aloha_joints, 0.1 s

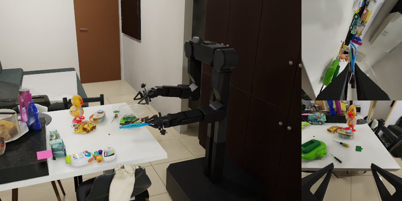R joints 5 6 -1 -104 -5 -1 31, 439 -238 82, 93 -1 -37, -1 -100 1, 99. L joints 2 6 0 86 107 2 -9, 494 132 76, 99 -17 -1, 7 39 92, 13. Camera 1034 1684 820, -32 -88 -34, -94 34 0
[0.027, 0.104, 0.007, 1.501, 1.871, 0.031, -0.164, 0.13, 0.086, 0.102, -0.019, -1.821, -0.094, -0.009, 0.542, 0.99]

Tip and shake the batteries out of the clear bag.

[0.026, 0.017, -0.063, 1.518, 1.758, 0.017, -0.122, 0.00, 0.086, 0.102, -0.019, -1.821, -0.094, -0.009, 0.542, 0.99]
